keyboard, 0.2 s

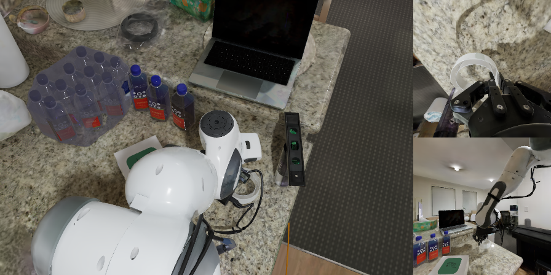R 66 966 530, 13 98 18, -79 -1 62, 13. Camera 1034, 0 83 56, 100 0 0

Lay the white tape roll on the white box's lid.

> a27 r6 w5 q2 x13
